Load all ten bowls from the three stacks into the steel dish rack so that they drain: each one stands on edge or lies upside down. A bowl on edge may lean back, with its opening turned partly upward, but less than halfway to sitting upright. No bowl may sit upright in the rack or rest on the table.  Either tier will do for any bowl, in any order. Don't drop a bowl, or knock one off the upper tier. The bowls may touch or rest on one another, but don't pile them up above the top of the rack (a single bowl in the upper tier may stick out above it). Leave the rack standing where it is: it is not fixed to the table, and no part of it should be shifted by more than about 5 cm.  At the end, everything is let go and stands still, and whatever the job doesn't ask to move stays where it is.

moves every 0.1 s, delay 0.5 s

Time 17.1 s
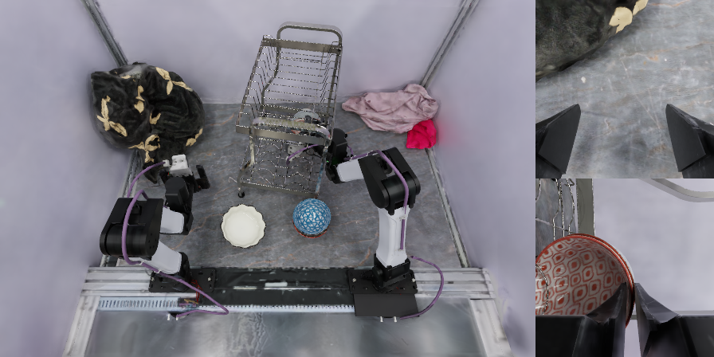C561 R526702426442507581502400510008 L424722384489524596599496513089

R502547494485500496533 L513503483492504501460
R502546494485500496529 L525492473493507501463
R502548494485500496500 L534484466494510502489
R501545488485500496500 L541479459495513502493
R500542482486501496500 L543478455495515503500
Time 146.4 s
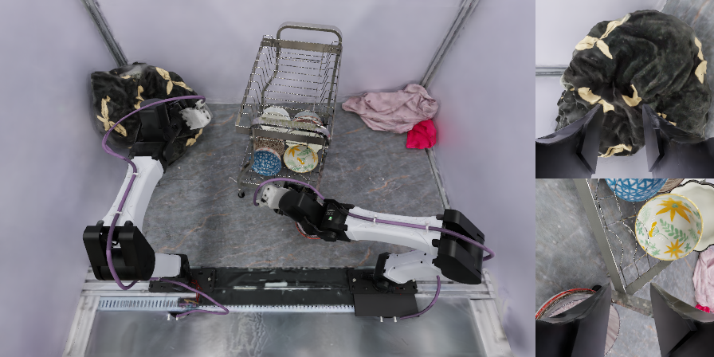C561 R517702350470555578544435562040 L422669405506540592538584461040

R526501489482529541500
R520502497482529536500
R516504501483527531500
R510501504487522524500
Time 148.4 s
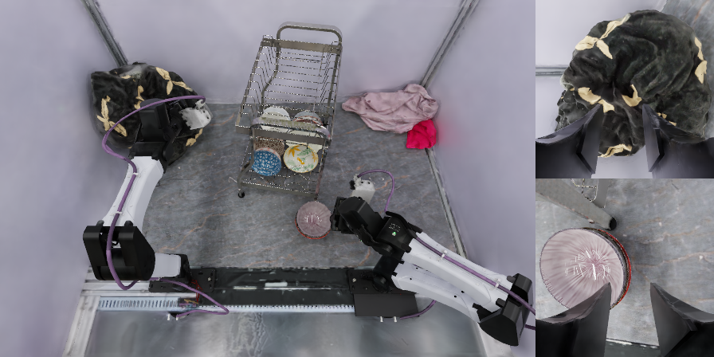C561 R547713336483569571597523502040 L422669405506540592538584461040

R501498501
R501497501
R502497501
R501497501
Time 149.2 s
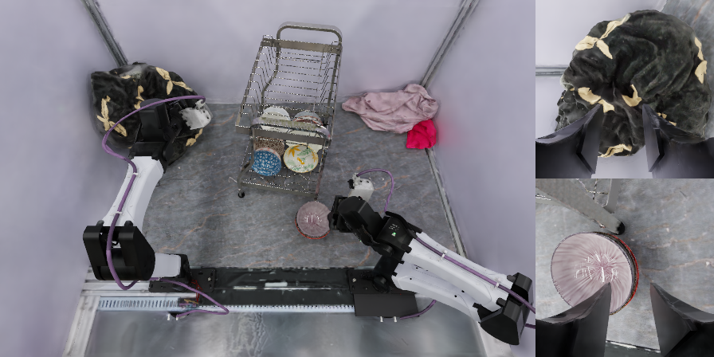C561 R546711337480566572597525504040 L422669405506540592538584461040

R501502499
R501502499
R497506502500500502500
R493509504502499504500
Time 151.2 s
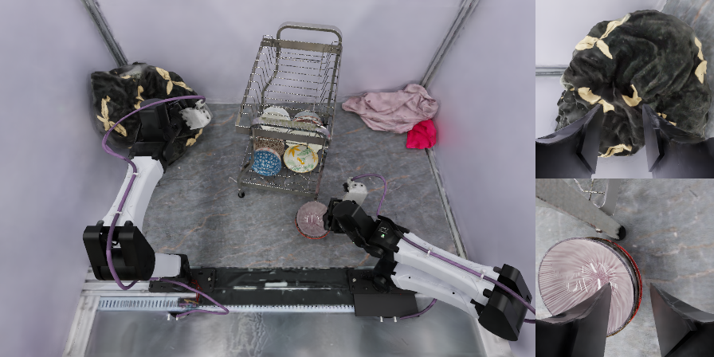C561 R543719339479564574596526504040 L422669405506540592538584461040

R500500500500500500474
R501501499499500499493
R501501499499500499493
R501501499499500499493
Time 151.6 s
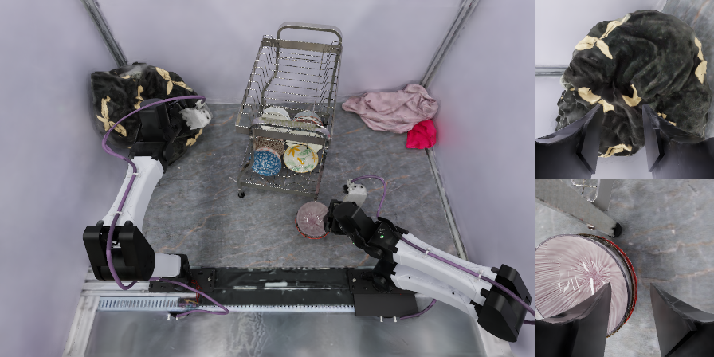C561 R544722339480565573597526504040 L422669405506540592538584461040

R501501499
hold
hold
hold
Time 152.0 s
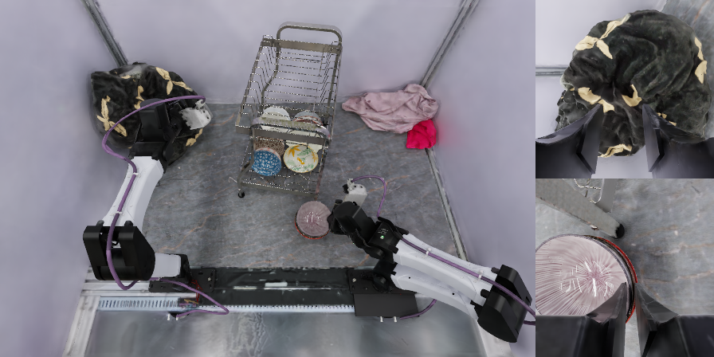C561 R543722339478564573596527505007 L422669405506540592538584461040

R505496496498500497493
R509491492496501495493
R509476491496501495493
R508462492497501496493
R500447498501500501493
R492436504506500507494
R488445508508500509494
R486456509509501510494
R487468509508501510494
R488473508507501509494
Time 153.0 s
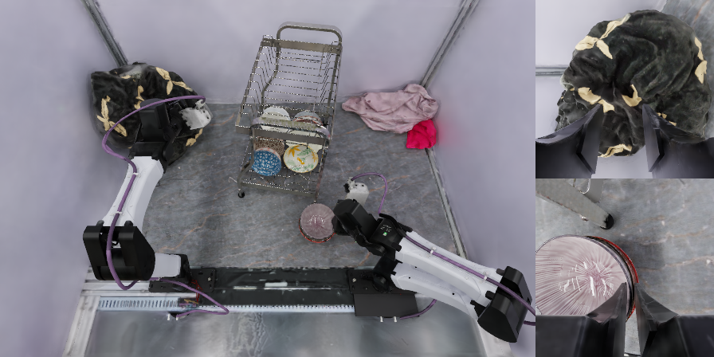C561 R547719336484571569598519503007 L422669405506540592538584461040

R487472510508501510494
R486470511509501511494
R486471511509501511494
R487476510508501510494
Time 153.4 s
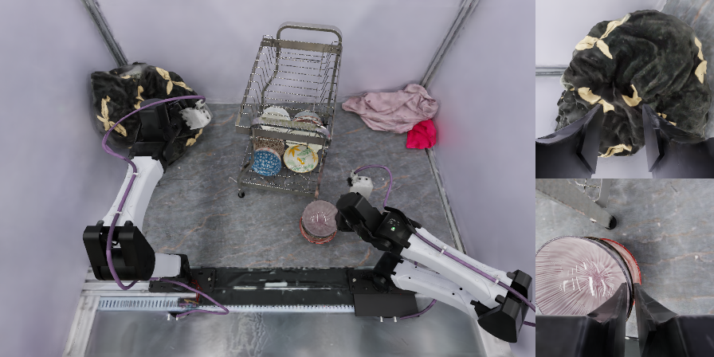C561 R547711335484572568598518504007 L422669405506540592538584461040

R490484508506502507494
R494493506503502504494
R498498504
R500500503
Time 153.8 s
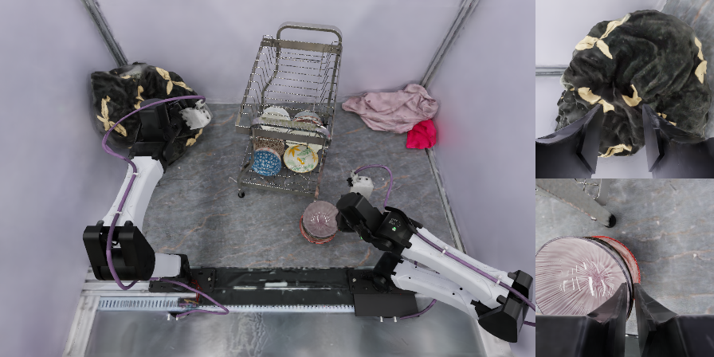C561 R548710335484572568598518504007 L422669405506540592538584461040

R501501502
hold
hold
hold
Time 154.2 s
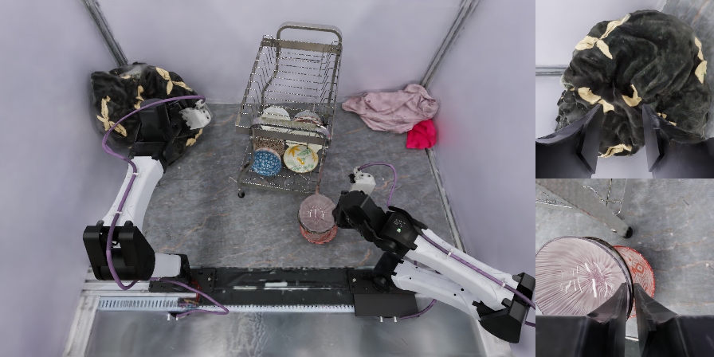C561 R544704337479566572596526505007 L422669405506540592538584461040

R498497499503496497494
R496494498507492494494
R492490498510488491494
R489488497511485490494
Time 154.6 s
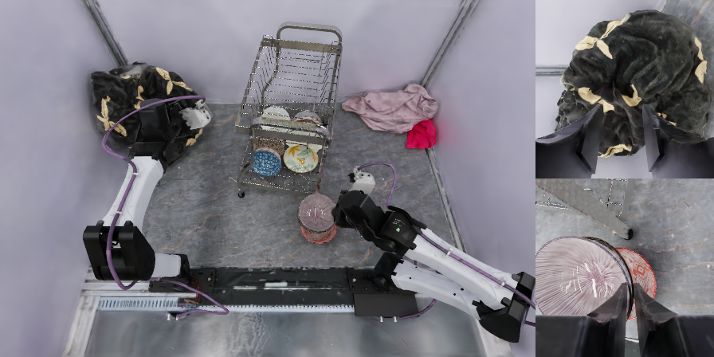C561 R544704338479565573596526505007 L422669405506540592538584461040

R488486498513484488494
R488484500515484487494
R483480502518482484494
R480478504521480481494
R474474508524478477494
R471472511527476474494
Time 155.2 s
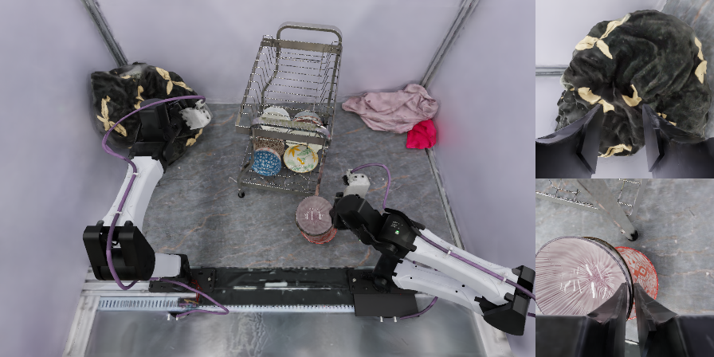C561 R541702336475562575597519516007 L422669405506540592538584461040

R469470516530478471494
R469470518531479469494
R469469520533481467494
R470468521534482466494
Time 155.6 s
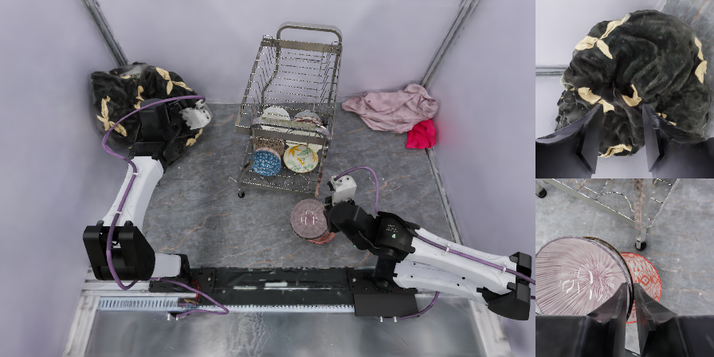C561 R535698335468554578593502537007 L422669405506540592538584461040

R469466521535483464494
R468465520536483463494
R468465519536484462494
R469466518536485461494
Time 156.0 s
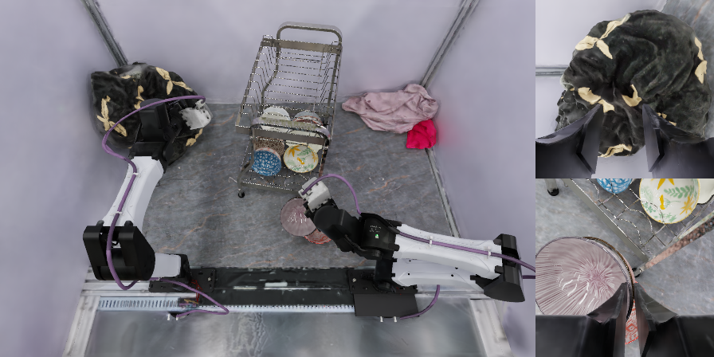C561 R524692338461545581578469554007 L422669405506540592538584461040

R474469518536487461494
R478471518535489461494
R484475522533491462494
R489479526531494462494
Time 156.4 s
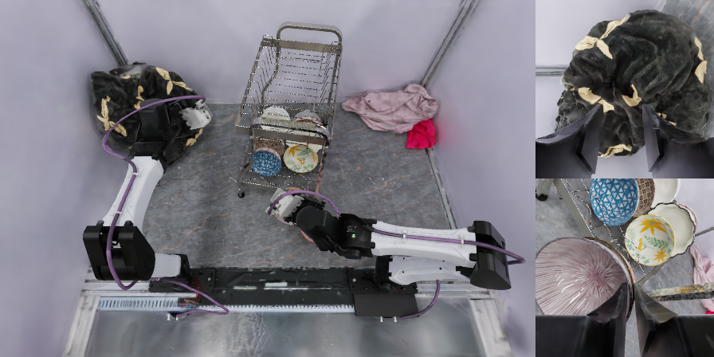C561 R514687344458534584552432553007 L422669405506540592538584461040

R496483532528498464494
R501488537526501465494
R506493537522503468494
R508496535519504470494
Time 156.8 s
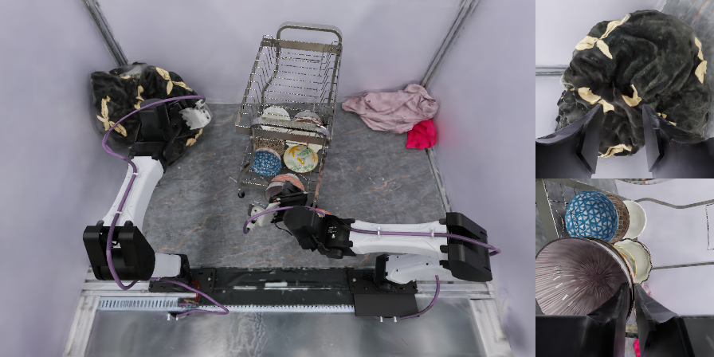C561 R504682349455523587519408534007 L422669405506540592538584461040

R510503529514504473494
R511509525510505475494
R508509514507502480494
R505506507504500485494
